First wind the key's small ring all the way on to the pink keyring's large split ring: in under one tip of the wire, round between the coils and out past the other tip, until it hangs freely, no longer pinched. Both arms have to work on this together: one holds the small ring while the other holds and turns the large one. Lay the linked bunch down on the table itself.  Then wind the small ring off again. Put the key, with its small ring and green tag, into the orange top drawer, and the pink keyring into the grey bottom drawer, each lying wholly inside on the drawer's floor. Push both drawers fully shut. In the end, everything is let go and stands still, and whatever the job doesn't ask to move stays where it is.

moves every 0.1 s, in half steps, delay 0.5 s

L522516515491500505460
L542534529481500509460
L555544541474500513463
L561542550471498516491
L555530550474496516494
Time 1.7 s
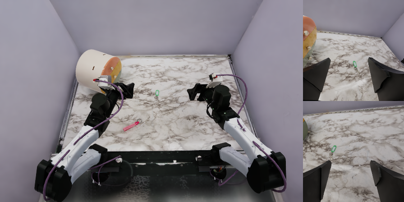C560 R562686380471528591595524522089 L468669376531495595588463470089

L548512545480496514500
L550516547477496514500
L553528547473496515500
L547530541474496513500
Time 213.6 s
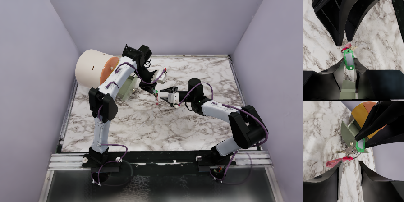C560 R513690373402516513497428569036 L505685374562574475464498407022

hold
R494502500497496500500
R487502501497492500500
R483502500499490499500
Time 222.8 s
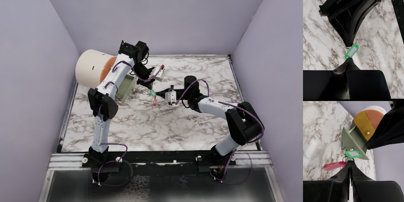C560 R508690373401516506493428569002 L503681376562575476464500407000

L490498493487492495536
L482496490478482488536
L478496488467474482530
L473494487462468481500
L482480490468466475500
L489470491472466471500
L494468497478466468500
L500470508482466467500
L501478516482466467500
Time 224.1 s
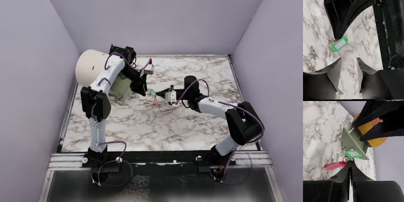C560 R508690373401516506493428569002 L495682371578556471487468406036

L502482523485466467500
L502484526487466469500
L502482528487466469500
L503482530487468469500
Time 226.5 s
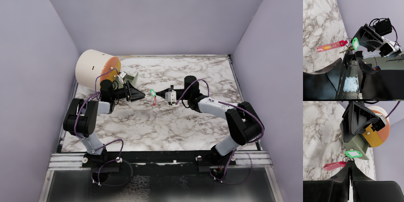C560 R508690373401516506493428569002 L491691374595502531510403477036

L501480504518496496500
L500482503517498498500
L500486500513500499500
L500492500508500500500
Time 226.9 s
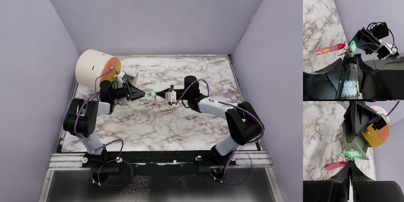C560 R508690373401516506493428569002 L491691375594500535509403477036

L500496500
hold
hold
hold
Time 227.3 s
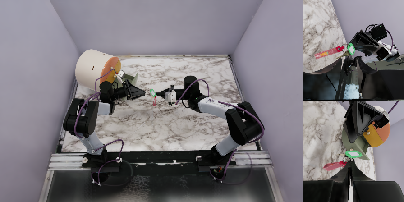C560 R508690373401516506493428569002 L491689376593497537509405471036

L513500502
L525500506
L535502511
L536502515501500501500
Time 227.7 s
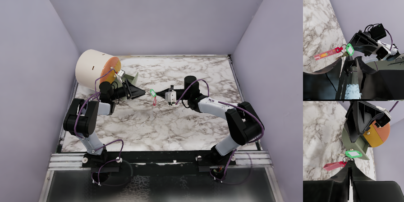C560 R508690373401516506493428569002 L491688376593496537508405470036

L526500522
L521494525
L518492525
L518494525
L519496523
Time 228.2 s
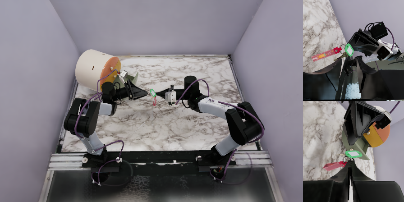C560 R508690373401516506493428569002 L496689375594497535508405469036

L514498520
L515496519
L515496519
L514494517
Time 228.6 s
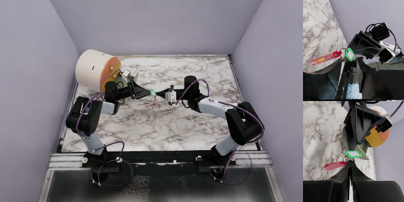C560 R508690373401516506493428569002 L499689376593496536508406468036

L509496516
L504496516
L504496516
L502496514
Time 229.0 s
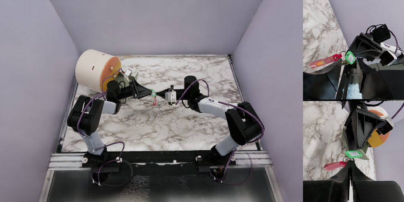C560 R508690373401516506493428569002 L501689377593496536509406468036

L502496514
L503496511
L501498507
hold
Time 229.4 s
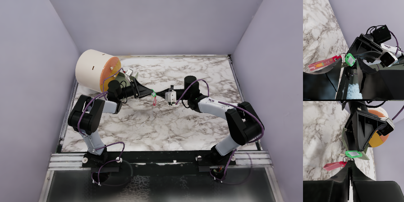C560 R508690373401516506493428569002 L502689378593497536509406468036

hold
hold
hold
hold
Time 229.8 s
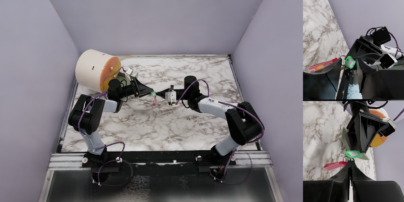C560 R508690373401516506493428569002 L502688379593497536509406468036

hold
L500494497501500499490
L500492497501500499490
L500490497501500499486
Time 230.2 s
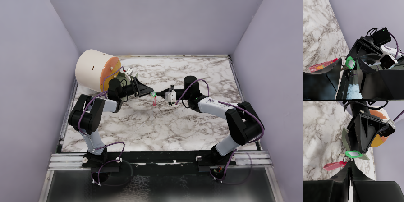C560 R508690373401516506493428569002 L502688379593497536509405469036

L500490497501500499493
L502488496501500499490
L502488496501500499494
L502488496501500499492
L500486494
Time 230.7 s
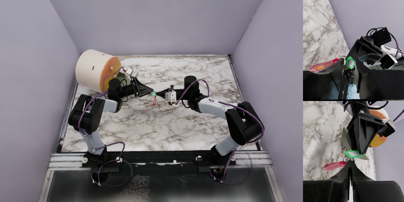C560 R508690373401516506493428569002 L502688379593497537509405469025

L500486494
L500488494
L500488494
L499490496
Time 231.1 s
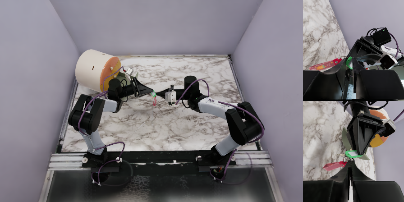C560 R508690373401516506493428569002 L502689380593497537509405469014

L500494497
hold
hold
hold
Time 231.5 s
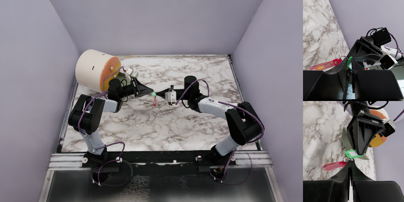C560 R508690373401516506493428569002 L502688379593497537509406468012

hold
hold
L499502499
L499500499
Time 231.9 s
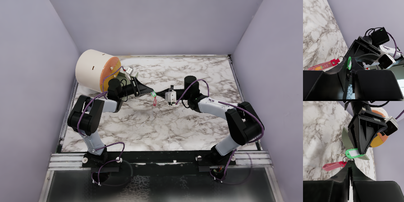C560 R508690373401516506493428569002 L502687379593496537509406468012

L499502499499500501488
L499502499499500501488
L499500499499500501494
hold
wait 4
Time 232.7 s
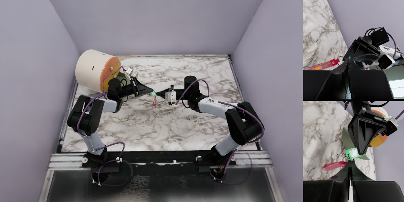C560 R508690373401516506493428569002 L502687379593496537509406468002

hold
hold
hold
hold
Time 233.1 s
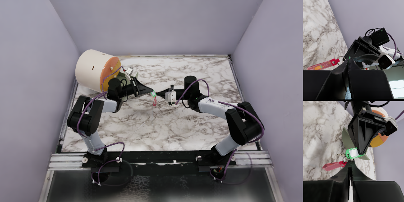C560 R508690373401516506493428569002 L502687379593497537509405469002

R500500500500502500514
R500500500500502500507
R500500500500502500505
hold
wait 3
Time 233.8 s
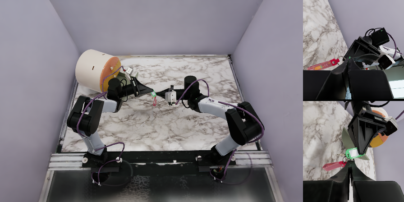C560 R508690373401516506493428569012 L502687379593497537509405469002

hold
hold
hold
R510496499
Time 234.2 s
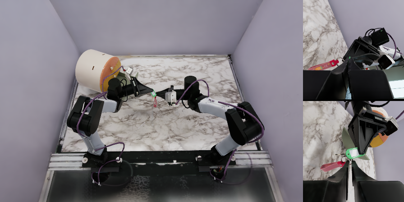C560 R508690373401516506493428569007 L502687379593497537509406469002

R523494498
R541492494
R557486493
R544486488486498505535 L501494499511492509498
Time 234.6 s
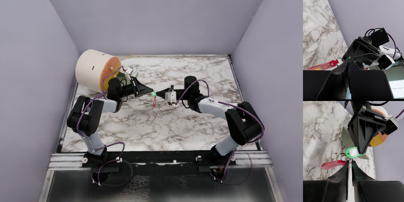C560 R508690373402516507493428569007 L502687379593497537509406469002

R522492482470498509535 L502488496522486518498
R503500477454498513526 L502482493532480528498
R501500480446502516500 L502484493534474533498
R499496484444504517500 L500498497532470536498
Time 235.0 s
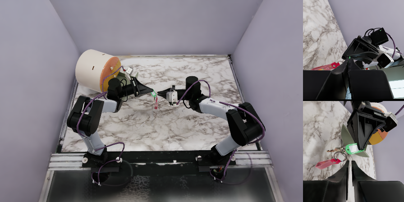C560 R513690374402516510496428569007 L502687379593497537509406469002

R499494490443506518500 L499516501526468539498
R500496492443506518500 L497526503523466542498
R500500494442508517500 L497528506524466543498
R502504496440510515500 L496524504527466543498
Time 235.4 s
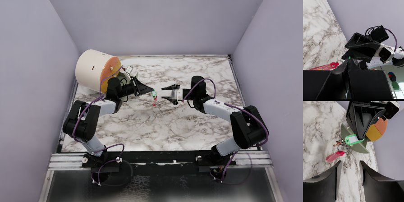C560 R516689373401513511500437578041 L503680377591497541518413454002

R503506500440510515500 L494522506529466542498
R503506503440512515500 L494522506529464542498
R503508503440512515500 L494522506529464542498
R504508504440514515500 L494520506531462542498
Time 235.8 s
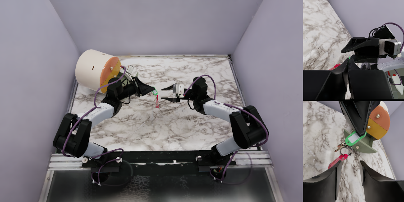C560 R515687371401507512508458590041 L504676375585502552537426444002

R504506504440514515500 L491516508531462542498
R504506507440514515500 L490516510533462540498
R504506507440516515500 L490514510534462542498
R504508507443516515500 L490512510534462539498
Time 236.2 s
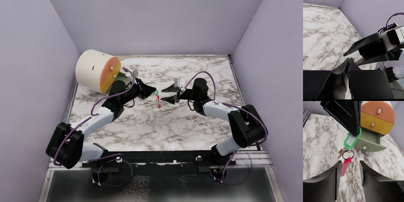C560 R515687370401504514514483598041 L506675373577506563555444438002

R506508506443516515500 L488508508534462539498
R504508507456512512500 L486506511528468529498
R504508507456512512500 L487500512529468528498
R503508509456512512500 L490498512532468528498
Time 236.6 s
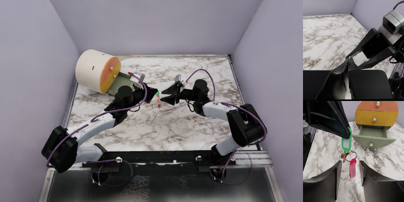C560 R515687370402502519519510598041 L508674371568506573570466438002

R504508507464510509500 L494502511525474523498
R503510506460510510500 L495508510515482516498
R503510506456512512500 L488512514508486509498
R503510506464510509500 L490510512504490504498
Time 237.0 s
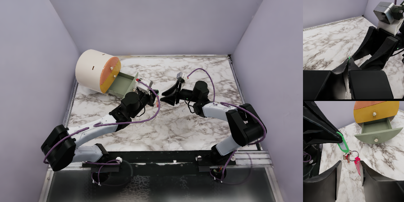C560 R515688370403501524523532592041 L508674370558505581581487443002

R501508507476508506500 L495512510501492501498
R501506507487504504500 L497512508
R501506507493502501500 L500512506
R501506507 L500510503
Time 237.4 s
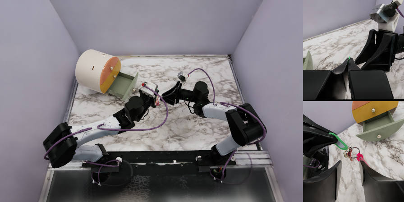C560 R515688369404502528525549583041 L509673369552501586586500448002

R501506507 L501504501
R501506507
R501502504
R501498504
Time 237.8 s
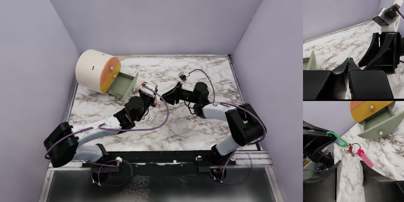C560 R516688369405502530526558577041 L508674371549501587587501451002

R501496504
R501496504
R500496503
R499496501
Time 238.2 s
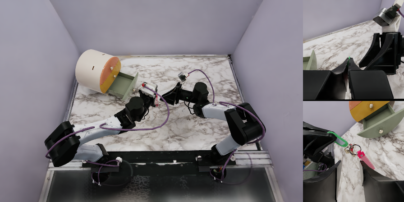C560 R515690370405503530526559576041 L508675371548501588588501452002

R499496501
R499496501
R499496501
R499496501
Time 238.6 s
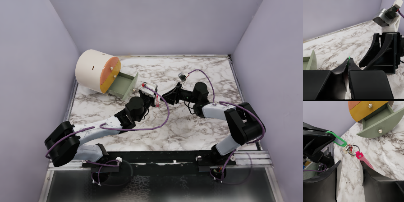C560 R516690370405503531527559576041 L508675371548501588588501452002

hold
R499496501
R499496501
hold
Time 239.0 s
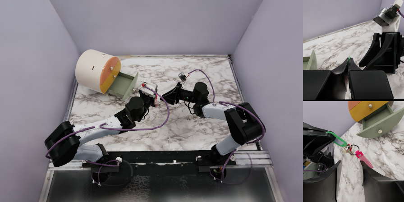C560 R516690370405503531527559576041 L508675371548501588588501452002

hold
hold
hold
hold
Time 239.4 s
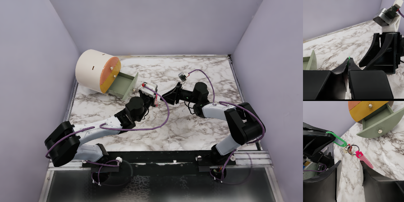C560 R516690370405503531527559576041 L508675371548501588588501452002

hold
R491498508497492491500
R484494518495484480500
R478496521494478473500
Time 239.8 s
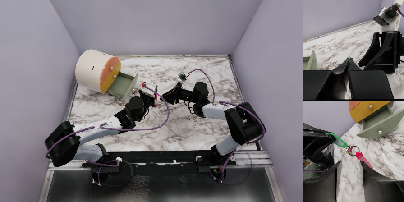C560 R516689370405503531526559576041 L508675371548501588588501452002

R481512512490476469500
R486536497481476468500
R489552486478480474500
R486550480482484481500
R489540474486488488500
R485528478490490493500
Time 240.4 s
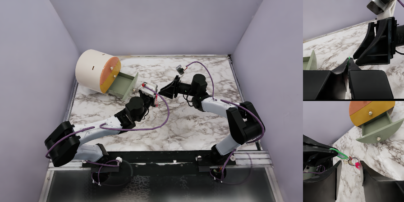C560 R512682377404507527526554580041 L508675371548501588588501452002

R482518481494490497500
R481512485497492497500
R485510487497492497500
R488508487499494499500 L504496499
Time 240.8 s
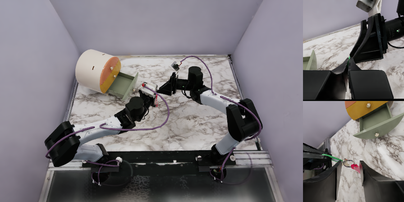C560 R511686378404517522528556577041 L508675371548501588588501452002

R492506488499494499500 L506494497
R492506488499494499500 L506496497
R492506488499494499500 L504496499
R492506488499494499500 L504494499
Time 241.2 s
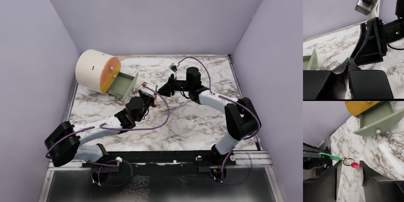C560 R510688377404519521528558577041 L507675371547502588588501453002

R492506488 L504494499
R493506487 L506494497
R497504491 L506494497
R499502496 L506494497
L506496497
L504496499
L504496499
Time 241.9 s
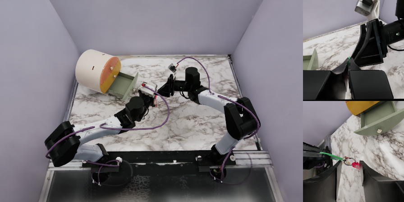C560 R509688376404519519527558577041 L507675372546502589589501454002

L503496497
R499502499500496497495 L503496497
R497504497499492496495 L503496497
R494506497499494496500 L503496497
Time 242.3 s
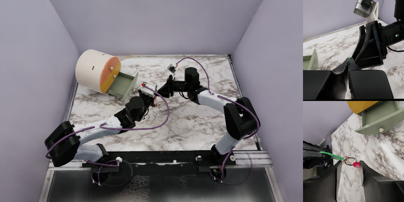C560 R509688376404520518526558577041 L507675371547502588588501453002

R493510501 L503498497
R490510501 L503498497
R487510501 L503498497
R489510503 L503498497
R490510501 L504498496
R490508501 L506496497
